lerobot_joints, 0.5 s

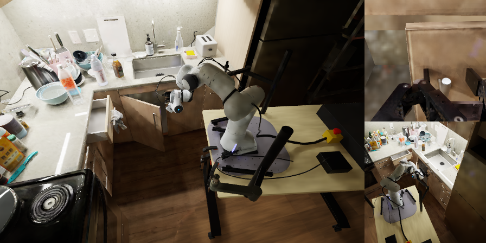R joints -50 77 -7 -77 -146 138 -8, 684 380 -183, 92 17 -36, 19 -98 0, 56. Camera -673 349 881, 70 -4 -72, -5 -100 0
{"j1.pos": -50.1, "j2.pos": 76.6, "j3.pos": -6.7, "j4.pos": -77.2, "j5.pos": -145.8, "j6.pos": 137.7, "j7.pos": -8.0, "grip.pos": 64}

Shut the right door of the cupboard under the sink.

{"j1.pos": -52.3, "j2.pos": 82.6, "j3.pos": -6.2, "j4.pos": -64.9, "j5.pos": -144.1, "j6.pos": 142.9, "j7.pos": -12.6, "grip.pos": 63}
